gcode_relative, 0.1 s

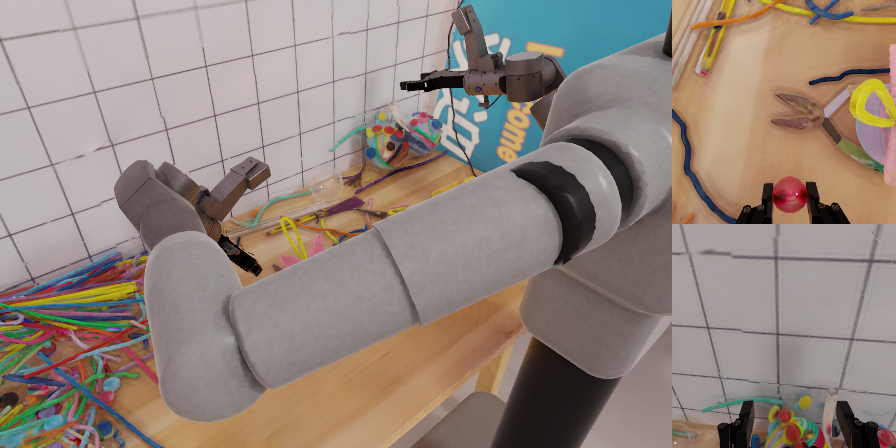R 574 -238 254, 95 13 -28, 13 -99 0, 70. L 465 286 64, 12 -51 -85, -98 -20 -2, 28. Camera -137 569 645, 62 -50 -60, -63 -78 0

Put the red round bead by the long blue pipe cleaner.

T2 G91 G1 X-16.3 Y-0.4 Z-7.0 A-0.1 B0.1 C0.0 S16.8
